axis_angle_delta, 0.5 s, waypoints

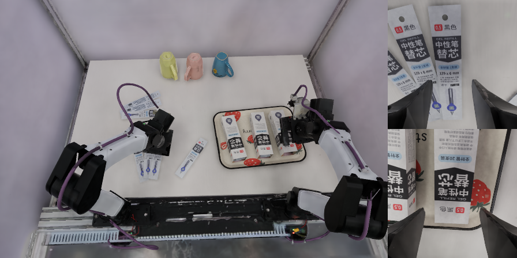R 253 -336 89, 47 7 -88, 14 -99 -1, 73. L 238 181 38, 33 2 -94, -17 -98 -8, 49. Camera -115 39 907, 46 0 -89, -3 -100 -1

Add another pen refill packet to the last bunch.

right position: 0.0 0.0 0.0; rotation: 0.86 0.05 0.52 0.1; gripper: 7.3
left position: -0.1 0.7 -2.0; rotation: 0.05 -0.37 0.93 0.8; gripper: 4.9
